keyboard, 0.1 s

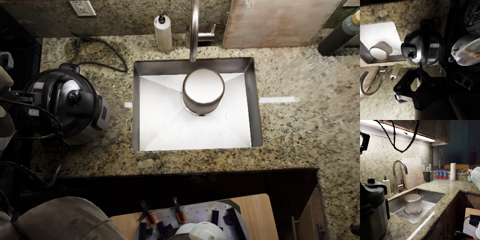R -401 624 210, -1 94 35, -100 -2 4, 53. Camera 989, 0 97 23, 100 0 0

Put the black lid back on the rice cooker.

> w1
